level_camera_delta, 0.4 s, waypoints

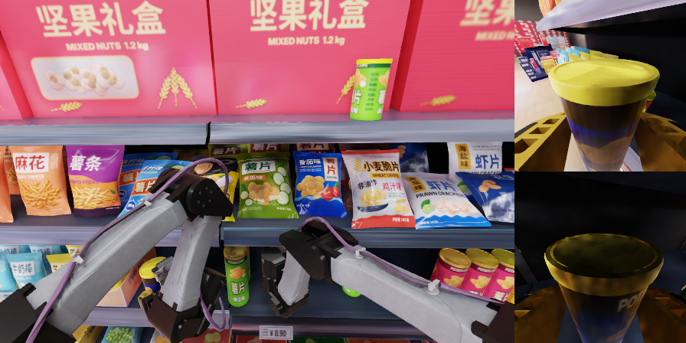R 94 571 651, 37 5 93, 93 -2 -37, 75. L -265 523 457, -73 18 66, 68 1 74, 68. Camera 385, -1 40 92, 100 2 0

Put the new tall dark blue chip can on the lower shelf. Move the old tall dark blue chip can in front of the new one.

R499504500500500501518 L500500500500500500489
